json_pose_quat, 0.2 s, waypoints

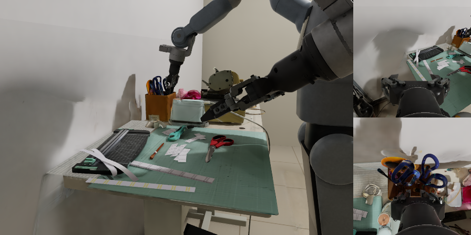R 635 -369 107, 25 -11 -96, -10 -99 9, 31. L 306 443 224, 76 -33 -56, -40 -92 0, 103. Camera 257 906 334, 25 -94 -24, -97 -26 0
{"right": {"position": [0.635, -0.369, 0.107], "rotation": [0.049, 0.990, -0.043, 0.127], "gripper": 0.031}, "left": {"position": [0.306, 0.443, 0.224], "rotation": [0.094, 0.863, -0.180, 0.462], "gripper": 0.103}}

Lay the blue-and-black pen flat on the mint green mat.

{"right": {"position": [0.623, -0.362, 0.154], "rotation": [0.048, 0.990, -0.043, 0.128], "gripper": 0.030}}
